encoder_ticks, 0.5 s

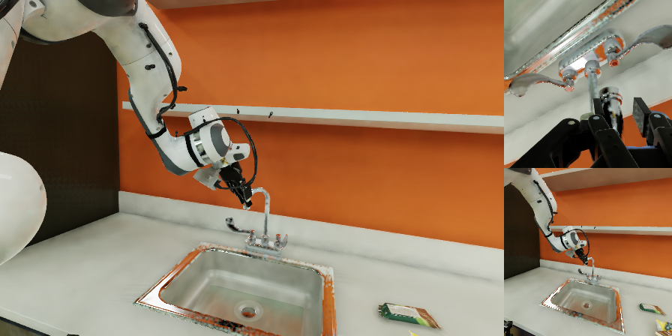R joints 21 25 -30 -117 -20 165 51, 696 -115 191, 42 -32 -85, 62 78 1, 34. Camera -94 -351 441, 95 27 -16, 28 -96 6
2286,2327,1702,714,1820,3928,2623,34

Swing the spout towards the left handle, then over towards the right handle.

2375,2411,1622,788,1800,3905,2750,34
